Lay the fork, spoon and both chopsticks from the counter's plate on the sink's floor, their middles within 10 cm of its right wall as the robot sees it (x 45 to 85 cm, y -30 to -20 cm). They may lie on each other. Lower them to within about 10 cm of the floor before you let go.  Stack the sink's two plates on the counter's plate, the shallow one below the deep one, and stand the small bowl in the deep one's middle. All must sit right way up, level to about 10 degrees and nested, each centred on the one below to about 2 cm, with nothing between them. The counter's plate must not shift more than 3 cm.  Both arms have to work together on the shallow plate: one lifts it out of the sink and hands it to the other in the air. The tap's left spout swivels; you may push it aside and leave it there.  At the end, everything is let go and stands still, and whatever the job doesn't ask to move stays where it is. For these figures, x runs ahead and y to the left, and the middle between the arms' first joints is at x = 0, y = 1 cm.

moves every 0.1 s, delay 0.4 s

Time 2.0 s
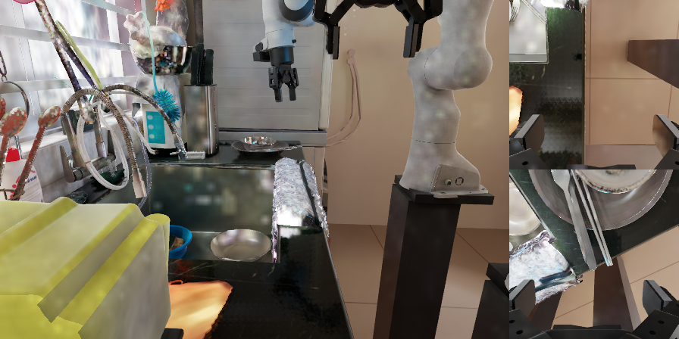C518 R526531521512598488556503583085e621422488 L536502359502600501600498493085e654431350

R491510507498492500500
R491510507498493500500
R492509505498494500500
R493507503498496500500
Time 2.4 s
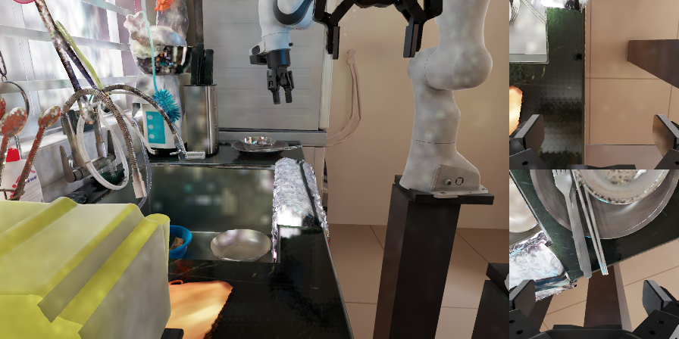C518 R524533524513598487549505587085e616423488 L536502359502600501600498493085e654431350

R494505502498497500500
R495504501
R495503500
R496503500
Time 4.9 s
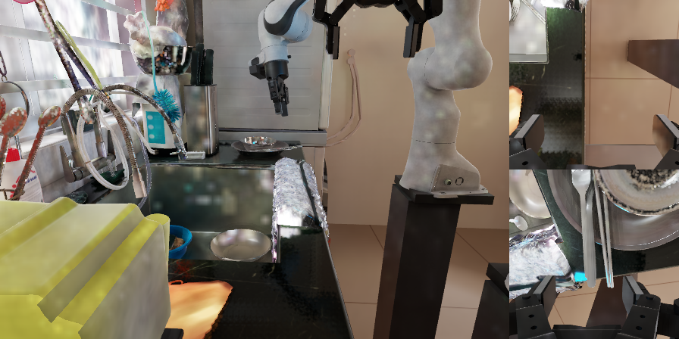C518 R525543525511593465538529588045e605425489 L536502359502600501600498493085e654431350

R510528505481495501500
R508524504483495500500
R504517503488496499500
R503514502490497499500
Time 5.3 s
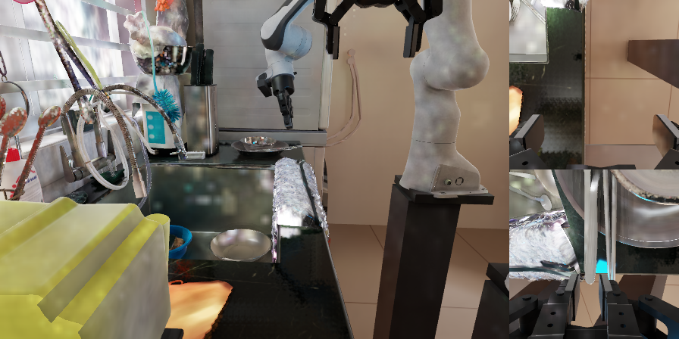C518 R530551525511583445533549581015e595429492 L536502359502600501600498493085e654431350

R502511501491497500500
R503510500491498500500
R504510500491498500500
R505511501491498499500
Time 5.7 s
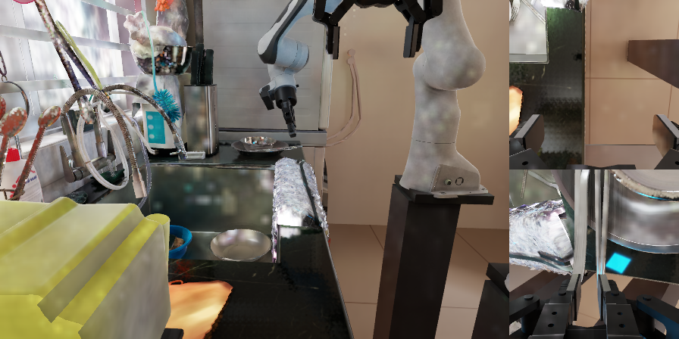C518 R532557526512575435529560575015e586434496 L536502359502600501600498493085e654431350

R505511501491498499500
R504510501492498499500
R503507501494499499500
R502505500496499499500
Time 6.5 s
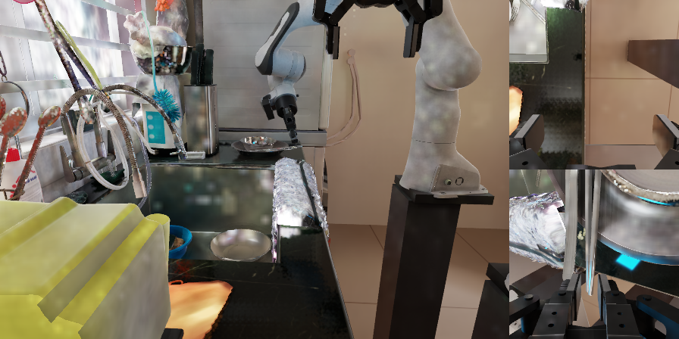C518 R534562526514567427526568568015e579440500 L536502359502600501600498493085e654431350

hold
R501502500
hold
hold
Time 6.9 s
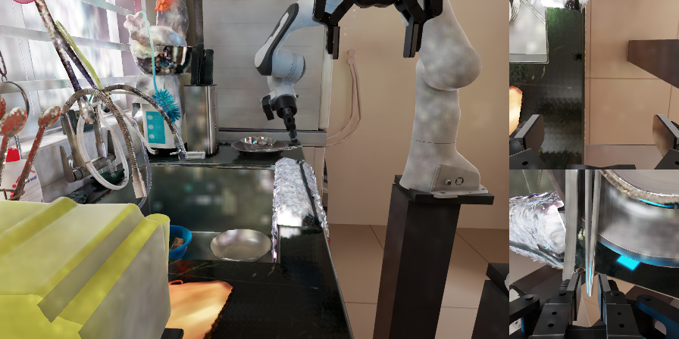C518 R534562526514566426526569567015e579440500 L536502359502600501600498493085e654431350

hold
hold
hold
hold
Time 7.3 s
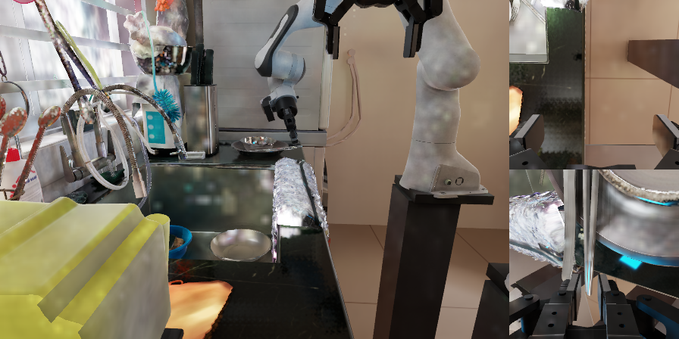C518 R534562526514565426527570566015e578441501 L536502359502600501600498493085e654431350

hold
R502503495
R503507491
R503509488500501500500
R504511487
R504512487
R503512489502503501500
R502512489502503501500
R502511491502502501500
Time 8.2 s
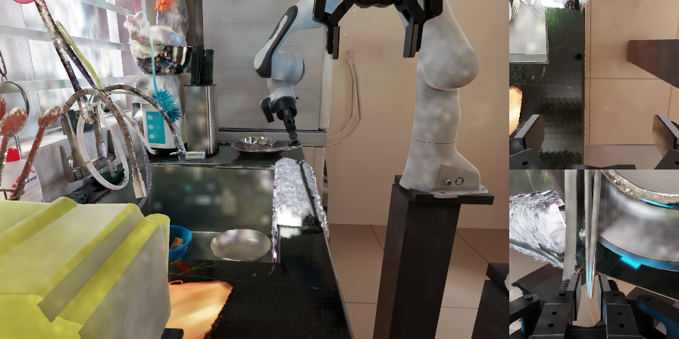C518 R534563524515564425527571566015e578441501 L536502359502600501600498493085e654431350

R502510491502502501500
R502510492503502501500
R502509494503502501500
R502507495503501501500
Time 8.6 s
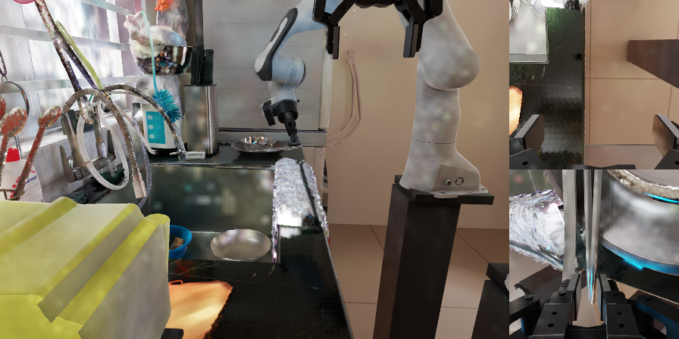C518 R535565522514563424528571564015e578441501 L536502359502600501600498493085e654431350

R501506495503501501500
R500505496503501501500
R500505496503501501500
R501503496
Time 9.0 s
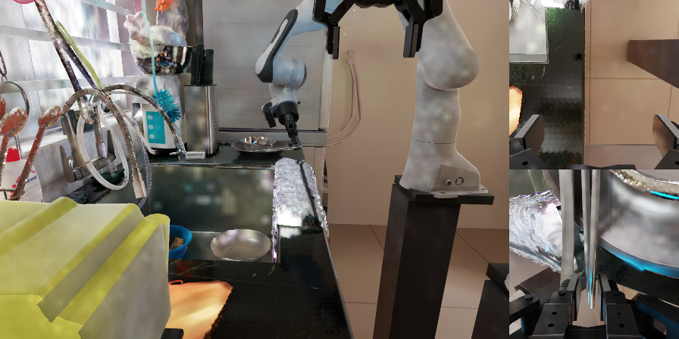C518 R535566521513563424528571564015e578441501 L536502359502600501600498493085e654431350

R501501496501501501485
R501498498501501501485
R501496500500500501488
R501497502500500501494
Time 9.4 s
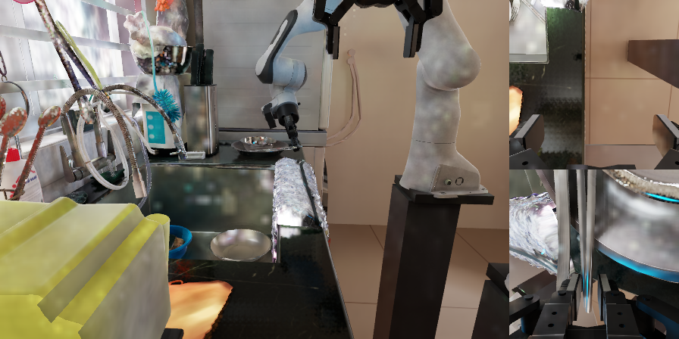C518 R535568520513565425528570565015e578441501 L536502359502600501600498493085e654431350

R502498502500500500494
R501500502500500500494
hold
hold
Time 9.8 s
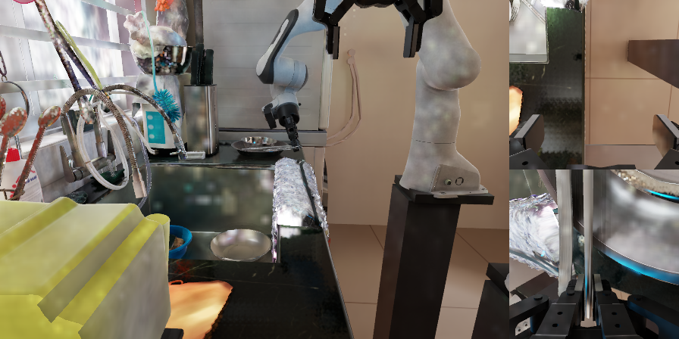C518 R535567519512565425528570565006e578440500 L536502359502600501600498493085e654431350

hold
hold
hold
hold
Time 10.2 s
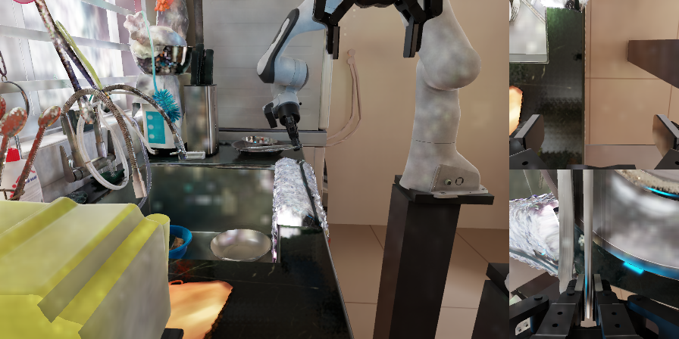C518 R535567520511565425529570565006e579440499 L536502359502600501600498493085e654431350

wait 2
R500491500505495500494
R500482499510491500494
R500471496517492497494
R499463492522497495494
R499460485525501493494
R501461480526504493494
R502469475524504493494
R503477474522504493494
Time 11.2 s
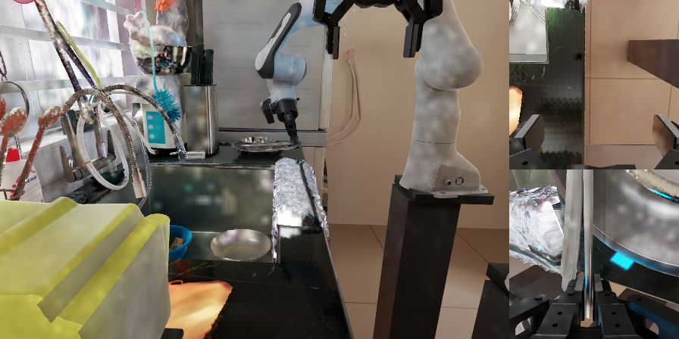C518 R534563521518574435524561576005e584436496 L536502359502600501600498493085e654431350

R503485476519503494494
R504493484513503496494
R503495488511503496494
R503497492510503496494
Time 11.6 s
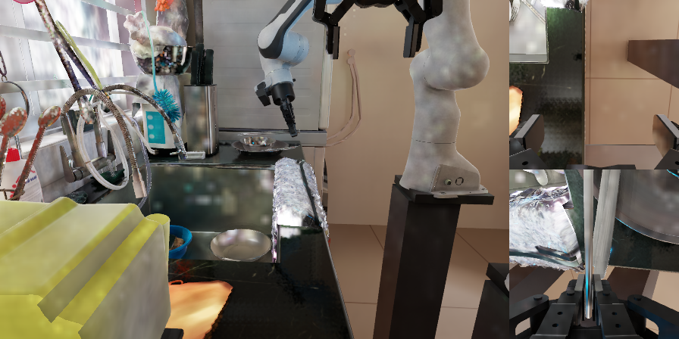C518 R532553515523586455528539588005e596428489 L536502359502600501600498493085e654431350

R503496493510503496494
R501495492510503497494
R501495491510502497494
R501494491510502497494
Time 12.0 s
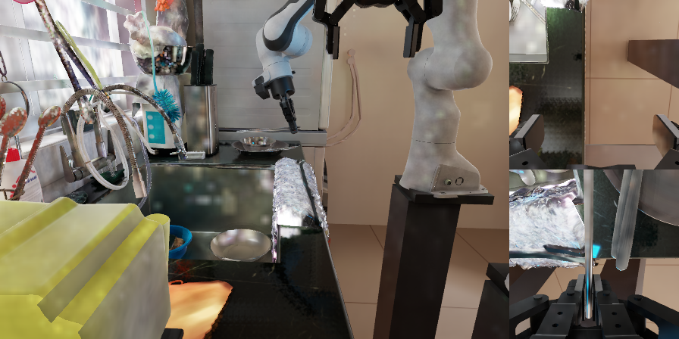C518 R532551510526590464530528591005e603425487 L536502359502600501600498493085e654431350

R501495492509502497494
R501496494507502498494
R502498497505502499494
R503499500504502499494
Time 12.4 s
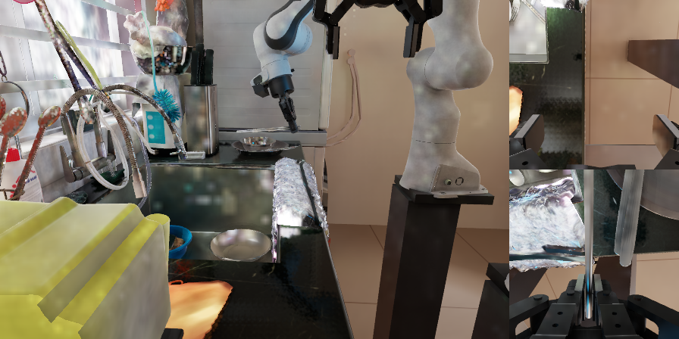C518 R532550508529591471530520593005e604425486 L536502359502600501600498493085e654431350

R503499502503503499494
R503499502503503500494
R503498502503502500494
R503498501
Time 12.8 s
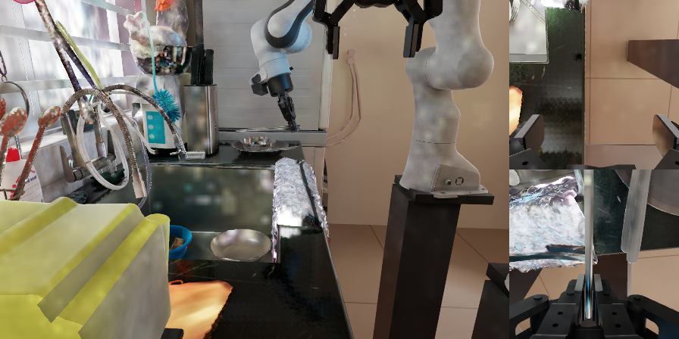C518 R531549506530592474530516594005e605424486 L536502359502600501600498493085e654431350

R502498500
hold
hold
hold
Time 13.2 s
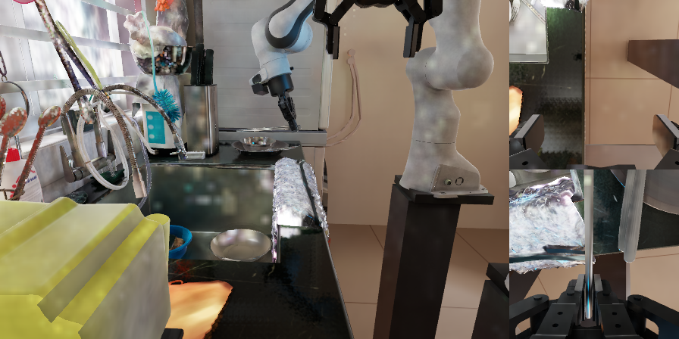C518 R532549507530592475532515594005e606424486 L536502359502600501600498493085e654431350

hold
hold
hold
hold
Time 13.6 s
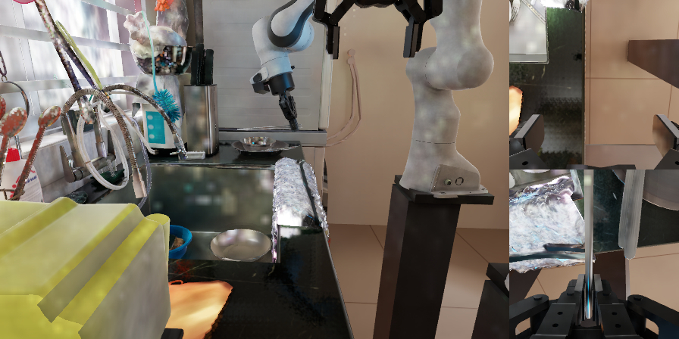C518 R532549506530593476532514594005e607424486 L536502359502600501600498493085e654431350

hold
hold
hold
R492501494507497498494
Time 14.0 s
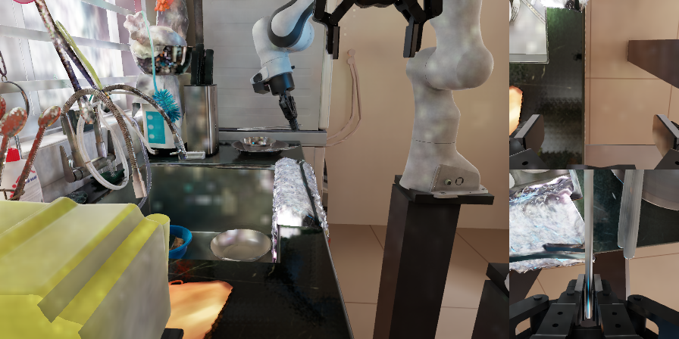C518 R532549506529593476532514594005e607424486 L536502359502600501600498493085e654431350

R485500489515494496494
R478500483521493494494
R472499478524492493494
R468499477526491493494
R468500480526492492494
R470500482526492491494
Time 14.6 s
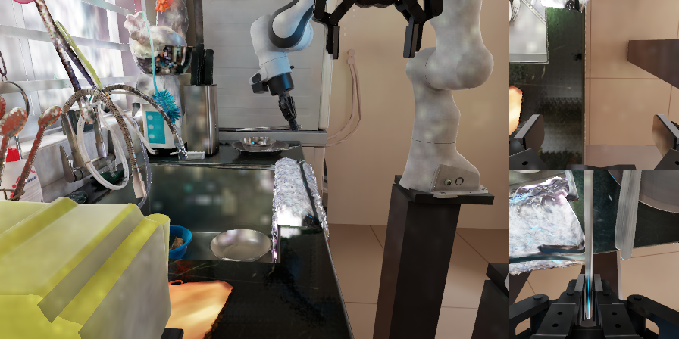C518 R531549505533594487528503596005e606424484 L536502359502600501600498493085e654431350

R471499484526493490494
R470498484527493490494
R470497484527493490494
R468498483528493490494
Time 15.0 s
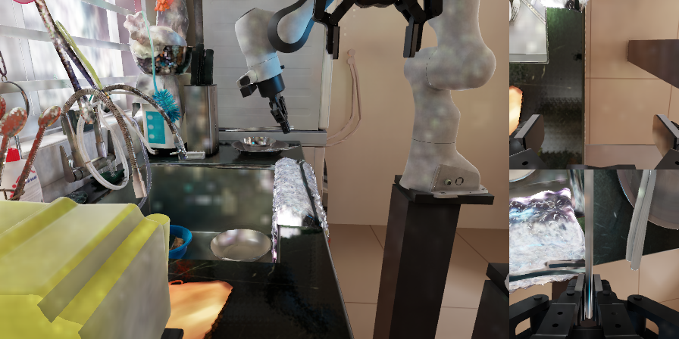C518 R523549498537592515518477596005e601426479 L536502359502600501600498493085e654431350

R468500483528493491494
R467513486525493491494
R466525489522493492494
R469530493519494493494
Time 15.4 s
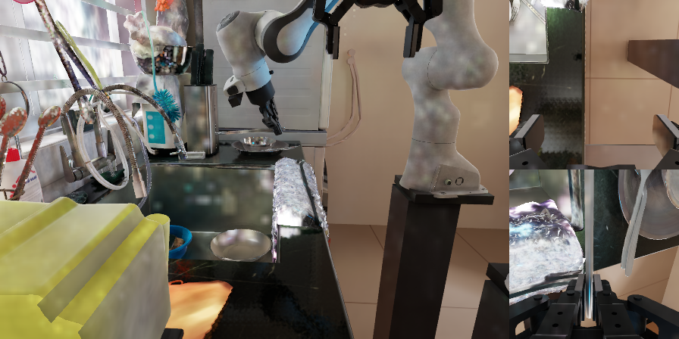C518 R516548492540582540507453588005e591430472 L536502359502600501600498493085e654431350

R472537498514495493494
R475540501511496494494
R476541502508496495494
R480532502506497497494
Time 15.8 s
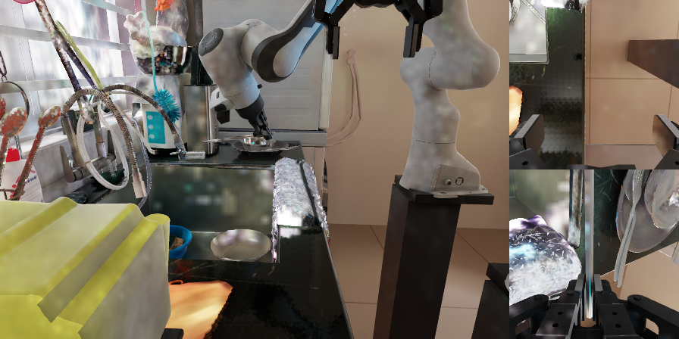C518 R508553488540570560496437577005e579438464 L536502359502600501600498493085e654431350

R478534502505497498494
R477536502504497498494
R474541503503497499494
R478535503503498499494
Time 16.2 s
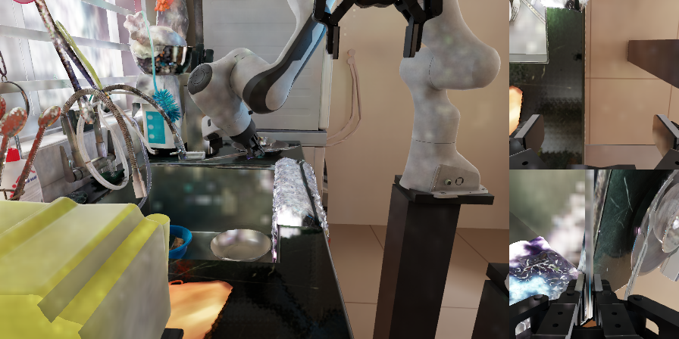C518 R504566488540563566488432572005e569448459 L536502359502600501600498493085e654431350

R476538505503499499494
R474539507
R471543508
R475536507
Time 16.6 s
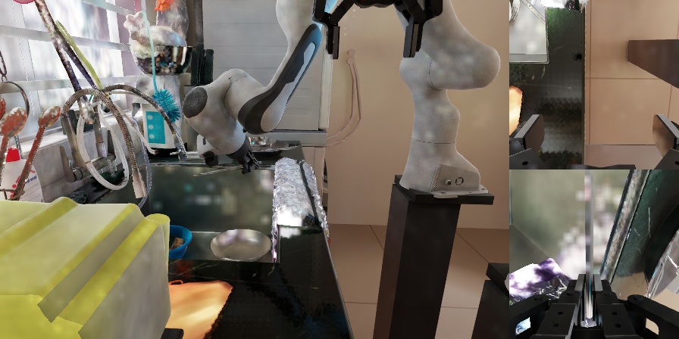C518 R499576489538562569485431570005e563456457 L536502359502600501600498493085e654431350

R474538507
R473540507
R470543507501501500494
R474536506
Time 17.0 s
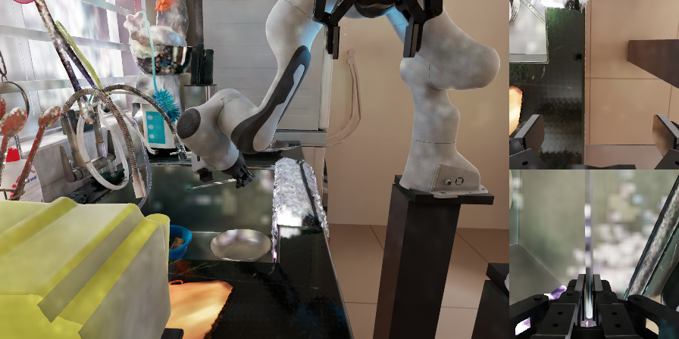C518 R495586491538561569485430570005e557465456 L536502359502600501600498493085e654431350

R474539506
R473541506501502499494
R471544506
R476537504
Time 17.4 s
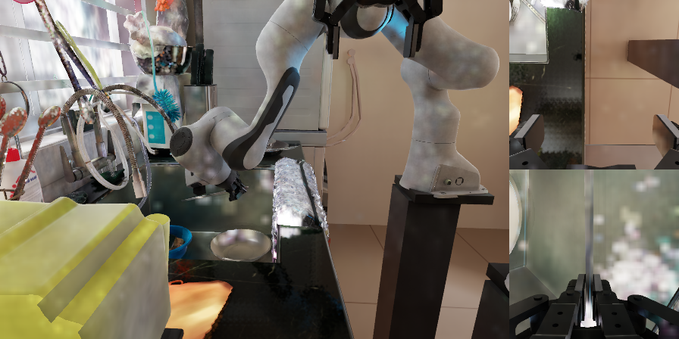C518 R489597493538561570485429569005e552476457 L536502359502600501600498493085e654431350

R479535503500502498494
R482530501500502498494
R483526500500502497494
R487520499500502497494
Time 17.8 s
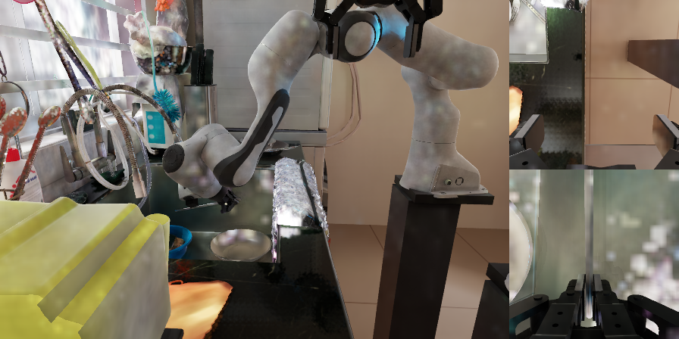C518 R483608496537561570487429569005e548488458 L536502359502600501600498493085e654431350

R489518499500502497494
R490515498499502497494
R492513498499502497494
R493511497499501497494
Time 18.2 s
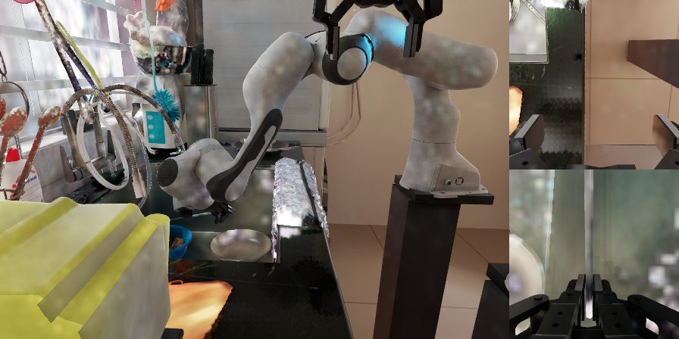C518 R479616498538561570488428569005e546499460 L536502359502600501600498493085e654431350

R494510497500501497494
R495510496500501496494
R496508496499501496494
R497508496499501497494
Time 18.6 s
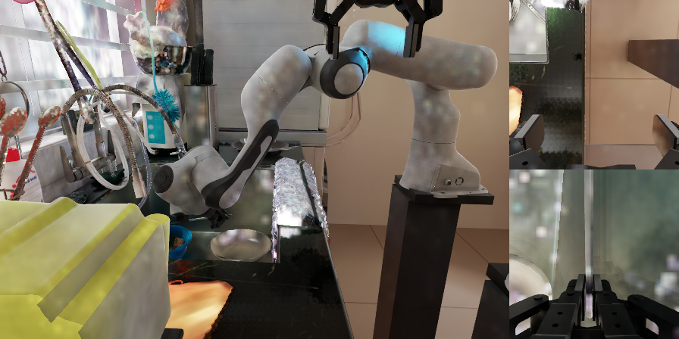C518 R476619499538561569489428569005e546505461 L536502359502600501600498493085e654431350

R497507496499501497494
R499505496499501497514
R500503495499501497514
R501502495499501496514
